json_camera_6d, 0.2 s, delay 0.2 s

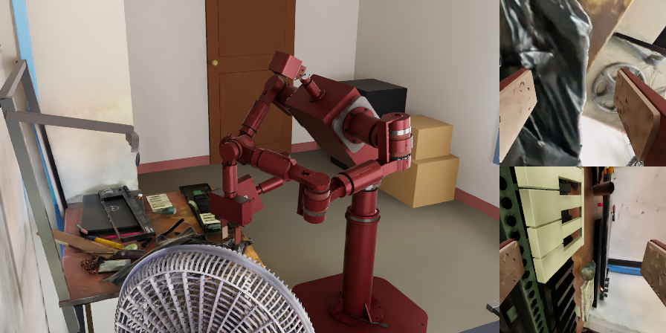R -102 153 1935, -90 41 -13, -33 -85 -40, 74. L -59 222 1607, 1 94 34, 74 22 -63, 48. Base. Head 0 63. Camera 876, 0 -94 -34
{"right": {"position": [-0.102, 0.153, 1.935], "rotation": [0.280, 0.321, -0.905, -0.331, -0.853, -0.404], "gripper": 0.074}, "left": {"position": [-0.059, 0.222, 1.607], "rotation": [0.673, -0.258, 0.693, 0.739, 0.224, -0.635], "gripper": 0.048}, "base": [0.000, 0.000, 0.000], "head": [-0.001, 1.097]}

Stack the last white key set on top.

{"right": {"position": [-0.106, 0.155, 1.935], "rotation": [0.280, 0.321, -0.905, -0.331, -0.853, -0.404], "gripper": 0.074}, "left": {"position": [-0.060, 0.222, 1.607], "rotation": [0.675, -0.258, 0.692, 0.738, 0.224, -0.636], "gripper": 0.048}, "base": [0.000, 0.000, 0.000], "head": [0.001, 1.100]}
